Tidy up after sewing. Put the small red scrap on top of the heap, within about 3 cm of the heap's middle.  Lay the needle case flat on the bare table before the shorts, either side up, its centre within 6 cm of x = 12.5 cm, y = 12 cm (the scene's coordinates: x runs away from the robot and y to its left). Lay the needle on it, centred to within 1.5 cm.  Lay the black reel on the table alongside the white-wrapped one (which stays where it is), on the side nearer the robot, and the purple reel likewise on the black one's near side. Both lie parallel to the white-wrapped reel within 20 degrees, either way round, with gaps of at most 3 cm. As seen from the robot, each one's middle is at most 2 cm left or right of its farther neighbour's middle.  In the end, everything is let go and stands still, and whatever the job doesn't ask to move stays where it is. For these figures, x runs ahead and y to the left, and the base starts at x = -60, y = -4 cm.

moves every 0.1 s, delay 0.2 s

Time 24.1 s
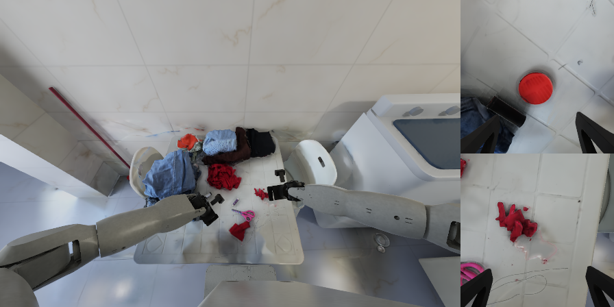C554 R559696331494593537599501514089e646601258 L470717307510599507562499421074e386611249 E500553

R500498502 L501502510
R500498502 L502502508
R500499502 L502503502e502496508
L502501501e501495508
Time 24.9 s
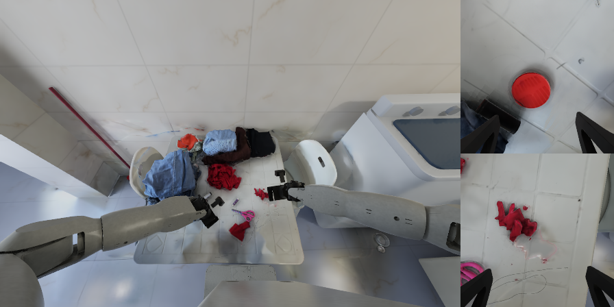C554 R559697330494593537599501514089e646602257 L470720306510599506561498421074e387608254 E500553

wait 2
L501503501500504501500
L501508502499507502500
L503511503498510503500
L504513503498512503500
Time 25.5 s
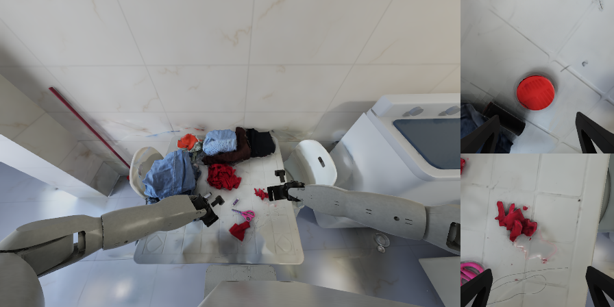C554 R559697330494593537599501514089e646602257 L470721307509599506558500418074e388608256 E500553

L504511504499509502500
L502509505500505501500
L501510503
L500513500e506511495
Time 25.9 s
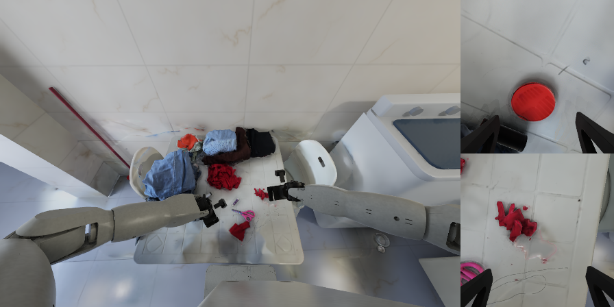C554 R559697330494593537599501514089e646602257 L471726308507600503548499412074e391609260 E500553

L500513498e506513492
L500514492
L500512489
L500509494
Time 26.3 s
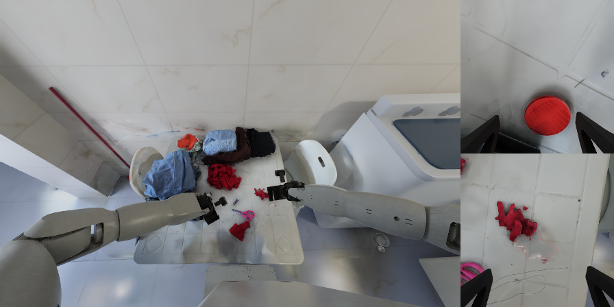C554 R559697330494593537599501514089e646602257 L471730310507600504547501412074e393611260 E500553

L500507497
L501506497
L500506496
L500506495e503507494
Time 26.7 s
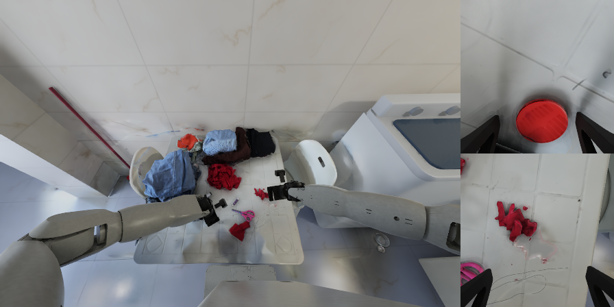C554 R559697330494593537599501514089e646602257 L471732310507600504547500412074e394613259 E500553

L500505495e502507493
L500507493
L500505495499501500495
L500505494499501500495
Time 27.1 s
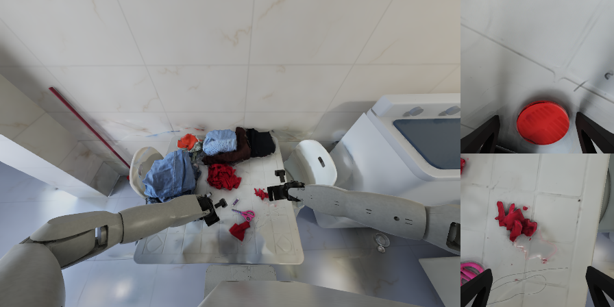C554 R559697330494593537599501514089e646602257 L471732310506600504547500412073e395614258 E500553

L501505495499500500491
L501505494499500500491
L501505493499500500491
L502505491498501499491
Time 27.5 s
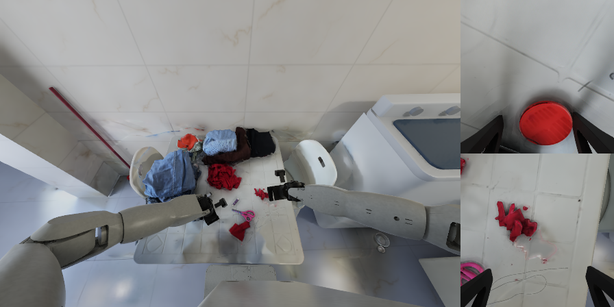C554 R559697330494593537599501514089e646602257 L470732311506600505547502412062e395614259 E500553

L503504491498500499491
L502504491498500499491
L502505490498500500491
L502504490498500500491
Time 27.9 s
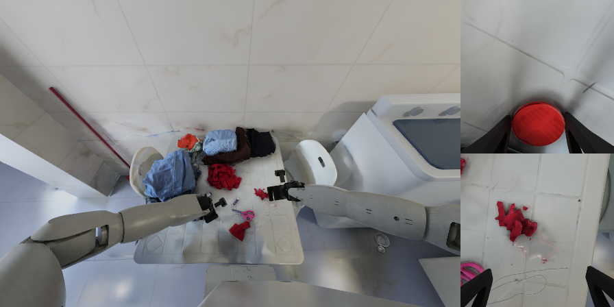C554 R559697330494593537599501514089e646602257 L470732311506600505547502412050e395614259 E500553

L502504491498500499495
L502504491498500499495
L502492491498500500495
L502479491498500500506
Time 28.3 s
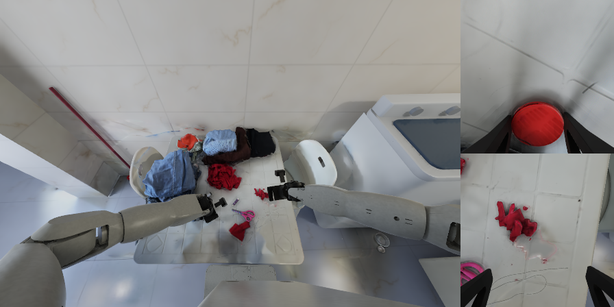C554 R559697330494593537599501514089e646602257 L470732311506600505547502412049e394614258 E500553

L492468485
L480462489501501500500
L466475487
L462489484502500503500
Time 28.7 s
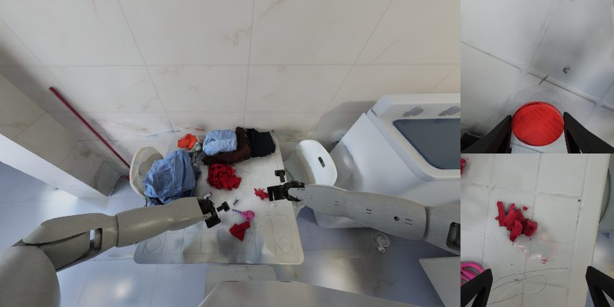C554 R559697330494593537599501514089e646602257 L473724301509600500545496411049e390611255 E500553

L466497481502500502500
L478498484
L479498483
L476497483
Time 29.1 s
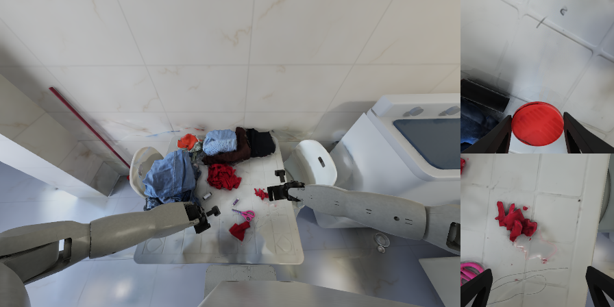C554 R559697330494593537599501514089e646602257 L461723293507600500545497411049e381604249 E500553

L473496479503501501500
L474497487502500502500e486492478
L475501487e489494479
L479504486501500501500
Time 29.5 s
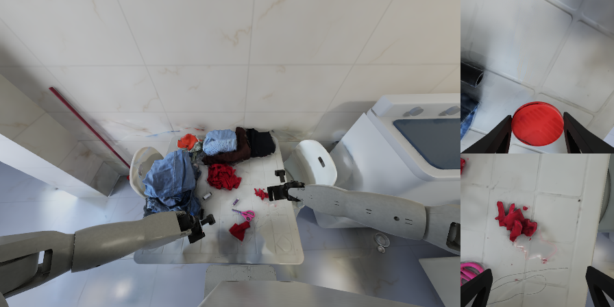C554 R559697330494593537599501514089e646602257 L454723284508600501544498410049e376602242 E500553

L480503485
L484501492
L487504500
L493507505
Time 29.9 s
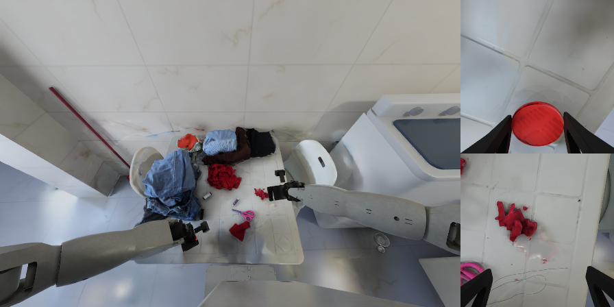C554 R559697330494593537599501514089e646602257 L449725278508600500544497410049e373600237 E500553

L494508508503501502500e503507495
L497506507e503508494
L499506503
L498505502
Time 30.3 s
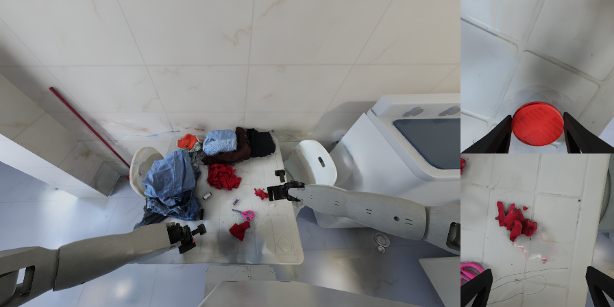C554 R559697330494593537599501514089e646602257 L447728278507600503543499410049e373601235 E500553

L497504507
L498503509
L498502507
L498500507
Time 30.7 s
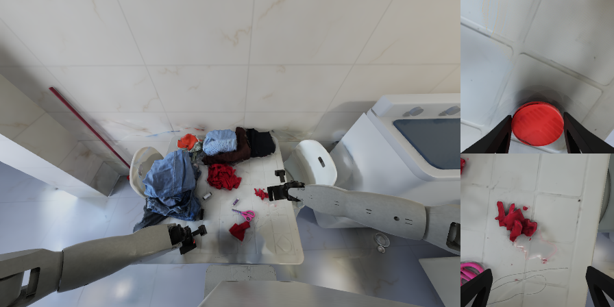C554 R559697330494593537599501514089e646602257 L447731277507600501543498410049e374603234 E500553

L497498507
L497497508501500500516
L497497508501500500516
L496497509502500501511
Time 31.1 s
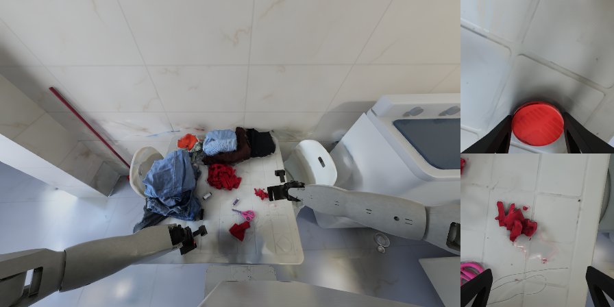C554 R559697330494593537599501514089e646602257 L447732276507600501543497410053e375603234 E500553

L495498510503499501500
L495498510503499501500
L495499509503500501500
L496499508
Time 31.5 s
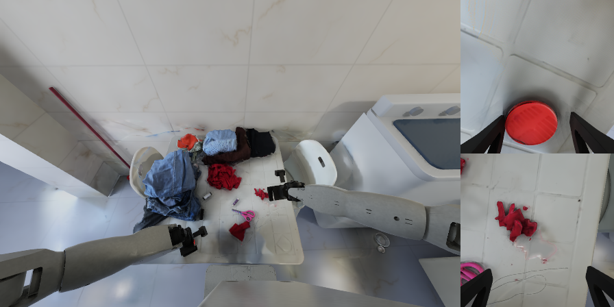C554 R559697330494593537599501514089e646602257 L447731276508600500543496410063e374603234 E500553

L497499507
L498499506
L498499506
L497499506
L497499506
L498499506
L498499506
L498499507
L498499506
L498499506
L498499507
L498499507
L497487507
L496475507
L483467511499499502495
L467467517498499504495
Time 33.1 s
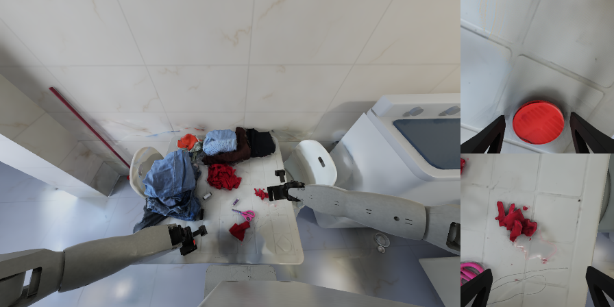C554 R559697330494593537599501514089e646602257 L447726278507600503543499410062e372600234 E500553

L460475522498499505491
L462480522499499504491
L470486516499499503491
L480489510499500502491
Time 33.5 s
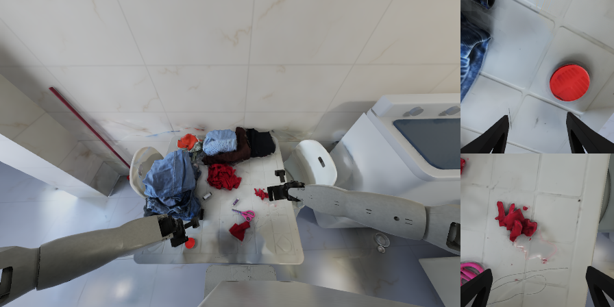C554 R559697330494593537599501514089e646602257 L434718286502600502543501410051e369593234 E500553

L485499505498500501491
L488506502498500501491
L488509504499499501491
L494506502498500500491
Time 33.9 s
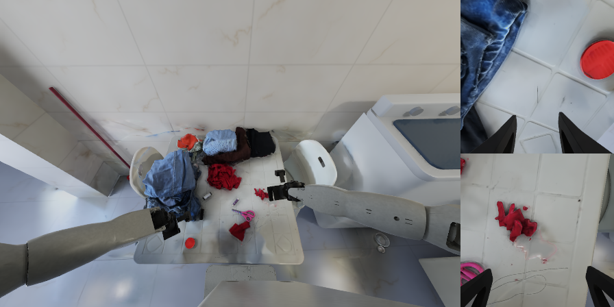C554 R559697330494593537599501514089e646602257 L425718290499600502543502410037e367590235 E500553

L501506500498500499493
L504506499e503508498
L506507497e504509498
L505509492
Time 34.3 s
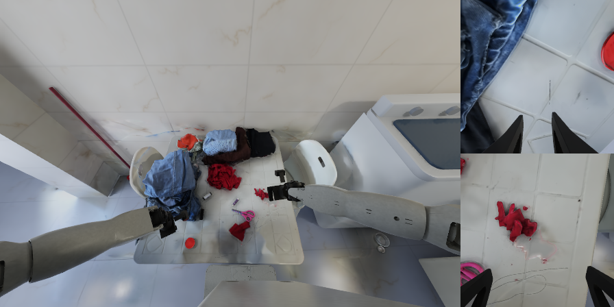C554 R559697330494593537599501514089e646602257 L423720293498600502544503410027e368591235 E500553

L504511489
L504508494
L505504496
L505501495
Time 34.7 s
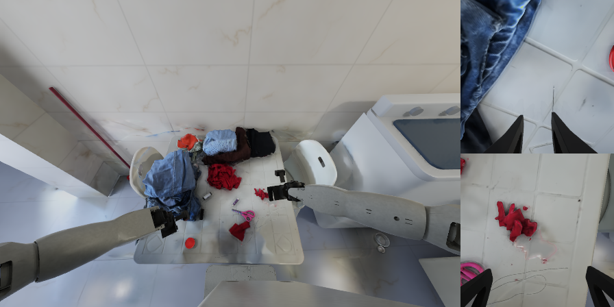C554 R559697330494593537599501514089e646602257 L423723293498600502543503410027e369593235 E500553

L505500495
L504500495
L504500495
L503500496
L502500497
L502500498
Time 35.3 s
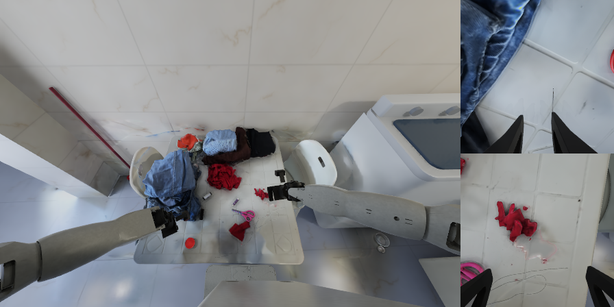C554 R559697330494593537599501514089e646602257 L423724292498600501544502410027e369594235 E500553

hold
hold
hold
hold
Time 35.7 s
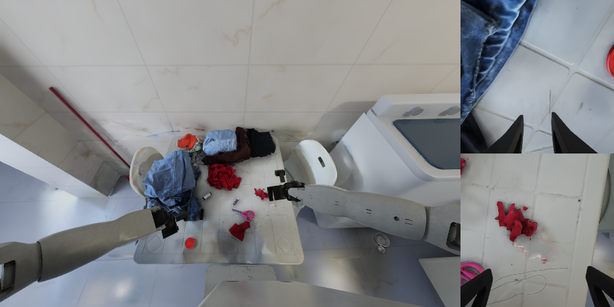C554 R559697330494593537599501514089e646602257 L424724292499600501544502410027e369594235 E500553

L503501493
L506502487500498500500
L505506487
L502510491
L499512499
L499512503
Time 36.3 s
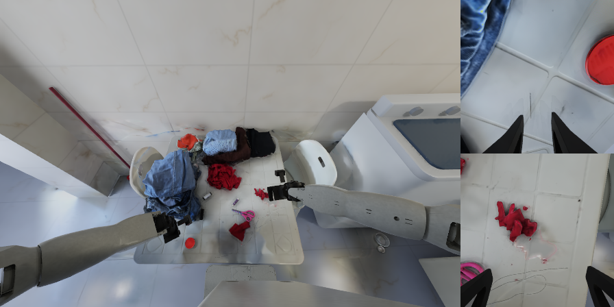C554 R559697330494593537599501514089e646602257 L426726286499600499545500411027e370595234 E500553

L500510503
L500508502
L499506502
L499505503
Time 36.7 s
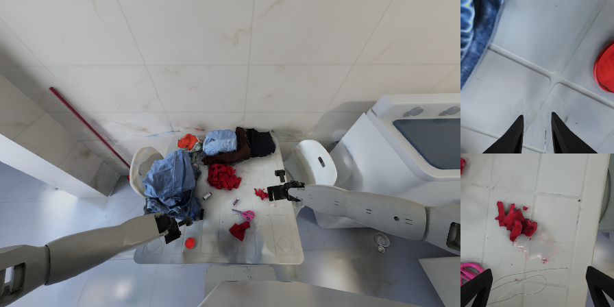C554 R559697330494593537599501514089e646602257 L426730287499600500545500411027e371598235 E500553

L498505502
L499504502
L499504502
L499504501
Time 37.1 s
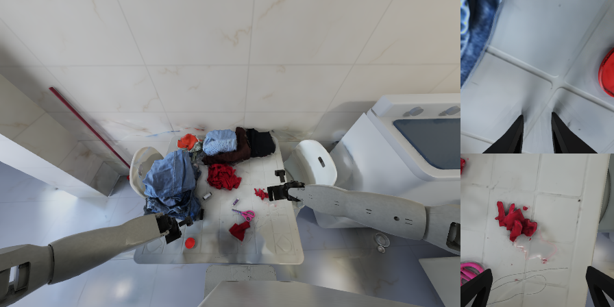C554 R559697330494593537599501514089e646602257 L426731287499600500545500411027e372598235 E500553

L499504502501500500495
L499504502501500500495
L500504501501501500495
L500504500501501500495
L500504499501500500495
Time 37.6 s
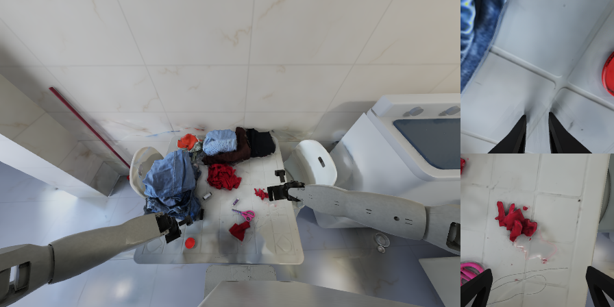C554 R559697330494593537599501514089e646602257 L426731288499600500546501411021e372599235 E500553

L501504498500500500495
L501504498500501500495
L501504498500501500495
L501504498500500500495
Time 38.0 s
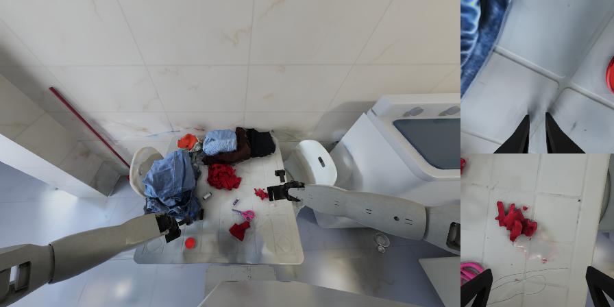C554 R559697330494593537599501514089e646602257 L426731288498600501546502411014e372599235 E500553

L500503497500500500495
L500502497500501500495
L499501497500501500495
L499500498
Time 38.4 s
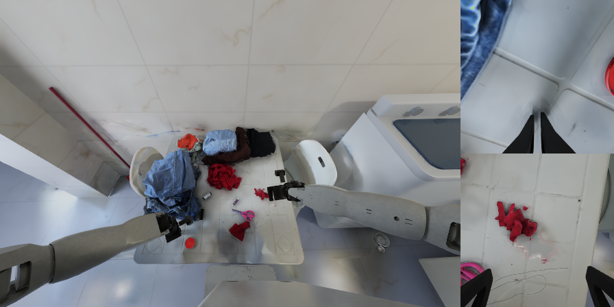C554 R559697330494593537599501514089e646602257 L426731288498600501545501411002e372599235 E500553

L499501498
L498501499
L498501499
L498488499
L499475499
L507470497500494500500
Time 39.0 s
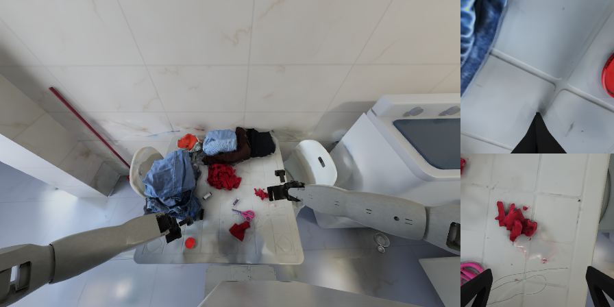C554 R559697330494593537599501514089e646602257 L428729287500600500544500410000e371597234 E500553

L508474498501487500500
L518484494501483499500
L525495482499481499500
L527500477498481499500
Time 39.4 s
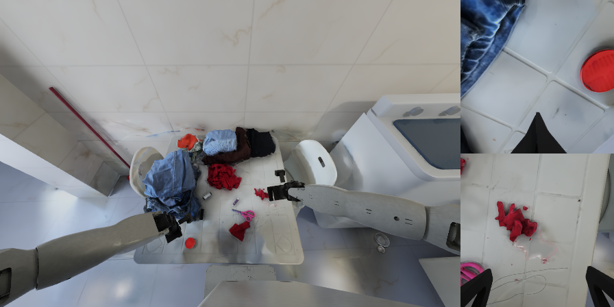C554 R559697330494593537599501514089e646602257 L431720288500600503558503418000e369596231 E500553

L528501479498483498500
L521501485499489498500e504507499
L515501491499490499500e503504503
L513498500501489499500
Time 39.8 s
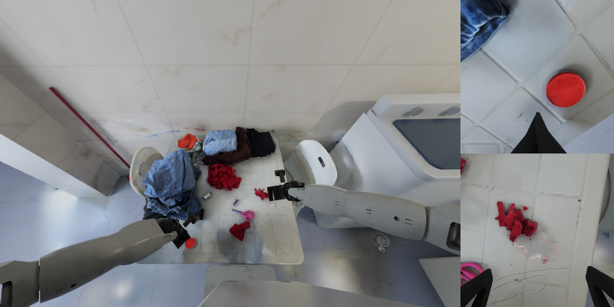C554 R559697330494593537599501514089e646602257 L440721279501600500575499434000e371600227 E500553

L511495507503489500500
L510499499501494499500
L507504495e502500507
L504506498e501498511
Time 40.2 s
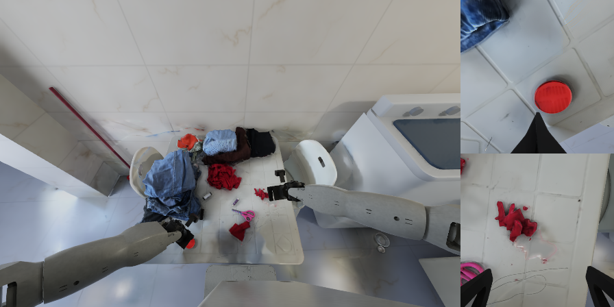C554 R559697330494593537599501514089e646602257 L444720279501600502583500445000e372602227 E500553

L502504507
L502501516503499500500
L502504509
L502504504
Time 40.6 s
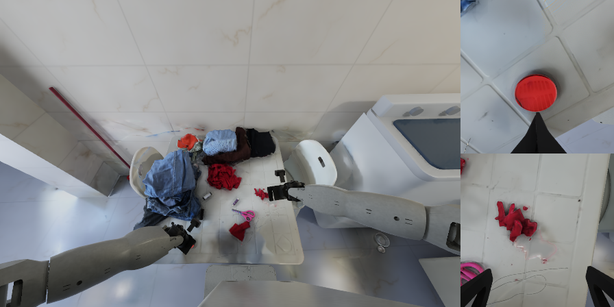C554 R559697330494593537599501514089e646602257 L445723276502600500583499445000e372602229 E500553

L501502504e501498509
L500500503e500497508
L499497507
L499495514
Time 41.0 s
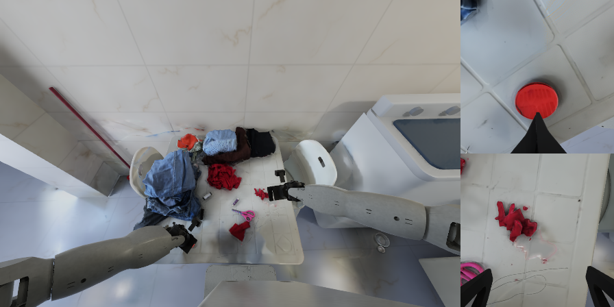C554 R559697330494593537599501514089e646602257 L446725273502600498583498445000e373603230 E500553

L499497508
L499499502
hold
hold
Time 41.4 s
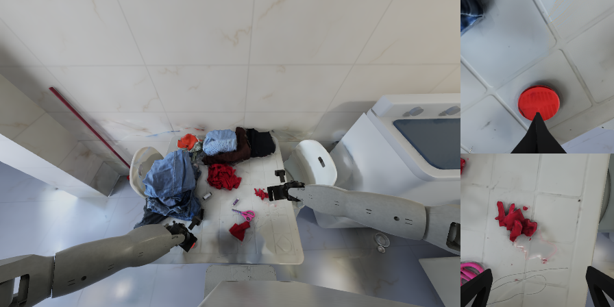C554 R559697330494593537599501514089e646602257 L446724277502600501584499445000e373602231 E500553

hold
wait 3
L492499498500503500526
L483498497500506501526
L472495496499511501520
